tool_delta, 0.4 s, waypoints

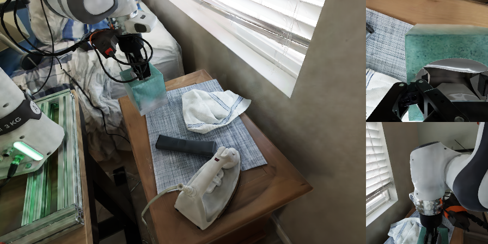R -189 397 577, -2 100 -1, -55 0 83, 62. Camera 551, -9 74 67, 99 12 0

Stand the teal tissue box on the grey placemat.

R501502494500499500501
